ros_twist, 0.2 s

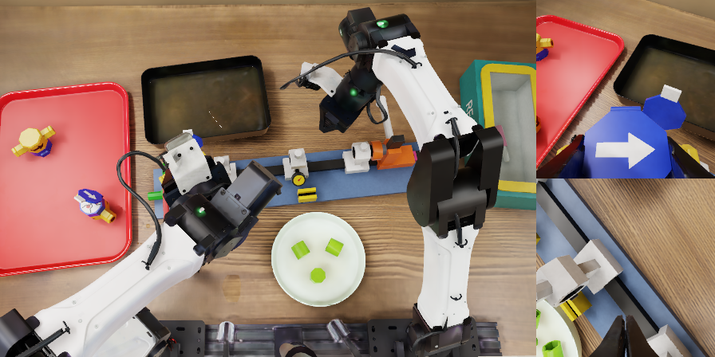R 390 -79 109, -18 35 -92, 76 -54 -36, 3. L 281 177 194, 71 48 -51, 56 -83 -1, 44. Camera 24 35 906, 31 0 -95, -1 -100 0

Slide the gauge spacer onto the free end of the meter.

right_twist: {linear: {x: -0.029, y: -0.003, z: -0.052}, angular: {x: -0.04, y: 0.15, z: -0.02}}
right_gripper: {position: 0.001}
left_twist: {linear: {x: 0.004, y: -0.099, z: -0.008}, angular: {x: 0.01, y: 0.02, z: -0.32}}
left_gripper: {position: 0.033}
